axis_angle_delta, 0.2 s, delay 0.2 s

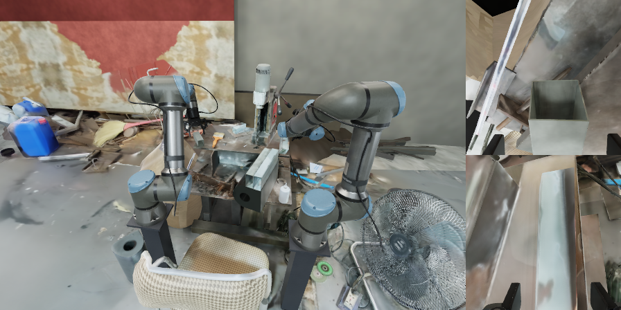R 586 -272 229, 47 26 -84, -1 -95 -30, 64. L 555 294 201, -43 -26 -86, 51 -86 0, 87. Camera -676 -146 906, 82 14 -55, 17 -99 0

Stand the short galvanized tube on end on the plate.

right position: 0.0 0.0 0.0; gripper: 6.4
left position: -0.4 -0.3 -0.6; rotation: 0.00 -1.00 -0.05 0.1; gripper: 8.3
